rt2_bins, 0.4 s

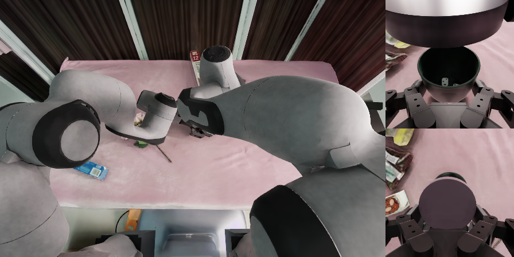R 496 -110 135, 0 -1 -100, -99 17 0, 80. L 492 -116 29, -14 -84 -53, -99 17 0, 68. Camera 119 -53 857, 40 2 -91, -2 -100 -3

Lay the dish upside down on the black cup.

0 128 124 120 141 126 128 137 128 128 128 128 128 128 171
